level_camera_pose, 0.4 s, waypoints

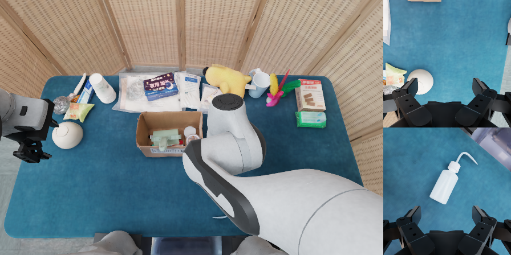R 105 717 131, 6 96 -28, -78 -13 -61, 80. L -391 563 182, -1 100 -1, 3 -1 -100, 85. Camera 855, 1 93 37, 100 -2 0
R526679283506596472422487439080 L402641295499600499503499400085

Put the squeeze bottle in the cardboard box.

R530690280504598479402500481080 L402641295499600499502499400085
